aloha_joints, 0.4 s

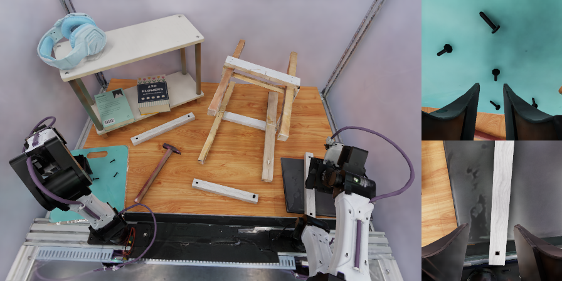R joints -21 39 40 -56 -7 -9, 164 -354 127, 56 -9 -82, -16 -99 0, 56. L joints 44 90 56 -54 -5 -63, 191 465 46, -4 8 -100, 96 30 -2, 23. Camera -173 15 846, 57 -1 -82, 3 -100 3
[0.768, 1.571, 0.971, -0.941, -0.086, -1.100, 0.26, -0.365, 0.689, 0.692, -0.976, -0.122, -0.165, 0.62]

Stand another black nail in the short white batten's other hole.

[0.754, 1.602, 0.944, -0.883, -0.092, -1.113, 0.26, -0.365, 0.689, 0.692, -0.976, -0.122, -0.165, 0.61]
